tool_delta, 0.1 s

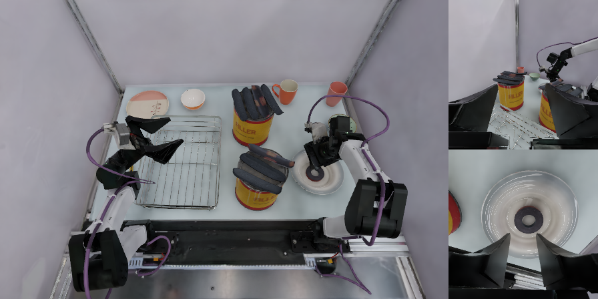R 337 857 450, -15 92 36, 91 -1 41, 47. L -168 587 422, 79 -41 46, 50 -1 -87, 86. Camera 953, -2 86 52, 100 2 0

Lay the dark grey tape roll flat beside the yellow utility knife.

R493493505503496499499 L500500500500500500501
